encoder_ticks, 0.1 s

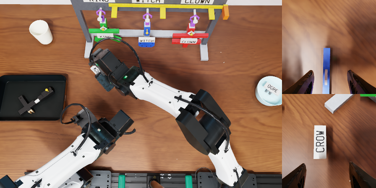R joints 51 127 96 -20 5 3, 384 180 84, 47 43 -77, 71 -71 3, 51. L joints -42 65 30 -53 -27 -85, 170 204 61, 35 31 -88, 70 -72 2, 43. Camera 10 43 892, 34 1 -94, 1 -100 0
2629,3491,3142,1825,2105,2077,51,1567,2789,2392,1450,1743,1079,43

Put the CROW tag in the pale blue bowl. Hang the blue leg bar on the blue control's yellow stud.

2634,3521,3177,1818,2092,2095,52,1554,2790,2383,1447,1746,1077,43
